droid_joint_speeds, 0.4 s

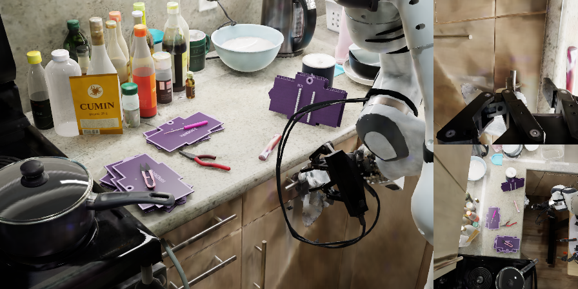R joints -2 30 -29 -143 130 123 -64, 475 -202 -16, 78 15 -61, 61 5 79, 42. Camera -243 638 764, 66 -52 -54, -62 -78 0

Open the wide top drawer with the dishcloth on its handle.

[-0.02, 0.16, 0.08, 0.03, 0.31, -0.15, -0.13, 0.61]
